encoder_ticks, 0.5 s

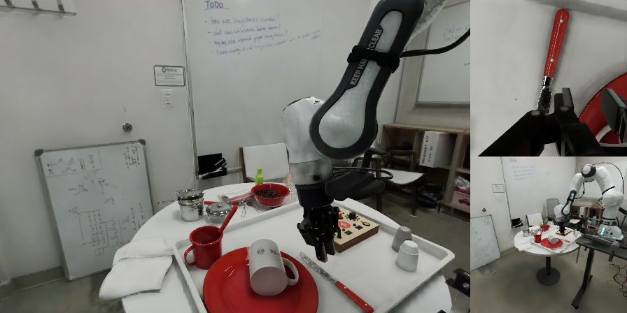R joints -12 38 21 -131 -25 147 20, 417 103 100, -28 -4 -96, -18 98 1, 28. Camera 127 485 445, 85 -46 -26, -48 -87 -3
1917,2475,2283,559,1768,3720,2277,28

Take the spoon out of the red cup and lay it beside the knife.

2078,2524,2287,778,1681,3455,2206,28
